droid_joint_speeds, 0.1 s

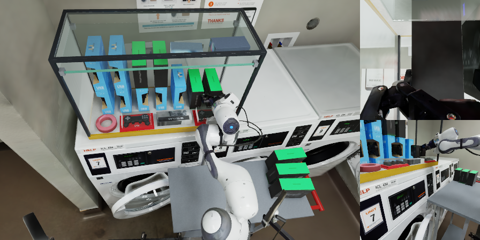R joints 103 -51 -105 -87 -50 165 -1, 805 -287 149, 91 2 -41, -2 100 0, 85. Camera 4 -12 1028, 58 -8 -81, -5 -100 7

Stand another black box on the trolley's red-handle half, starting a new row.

[-0.01, 0.00, 0.01, -0.01, 0.00, 0.00, 0.00, 0.13]
